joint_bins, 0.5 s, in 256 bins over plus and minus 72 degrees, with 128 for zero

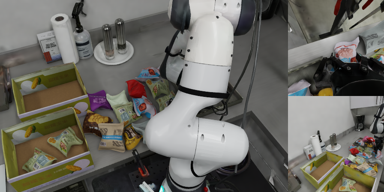R joints -34 38 3 -135 25 155 -37, 345 -177 27, -13 33 -94, 33 90 27, 77. Camera -301 267 1103, 59 -25 -76, -40 -92 -1

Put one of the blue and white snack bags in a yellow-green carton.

128 128 128 128 128 128 128 240
